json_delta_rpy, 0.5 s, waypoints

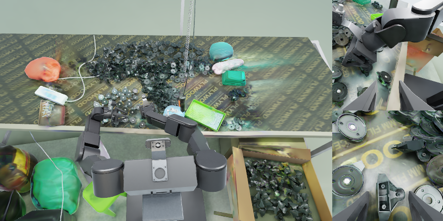R 569 87 19, 62 13 -78, 24 -97 2, 54. L 453 209 133, 3 -94 -35, -95 -14 29, 29. Camera -172 -28 1278, 49 -2 -87, -6 -100 -2

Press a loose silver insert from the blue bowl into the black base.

{"right": {"position": {"x": -10.9, "y": -2.5, "z": 23.6}, "rotation": {"roll": 0.4, "pitch": 0.3, "yaw": 0.1}, "grip": 0.55}, "left": {"position": {"x": 3.8, "y": -26.7, "z": -7.4}, "rotation": {"roll": 3.8, "pitch": -5.6, "yaw": -2.9}, "grip": 0.14}}
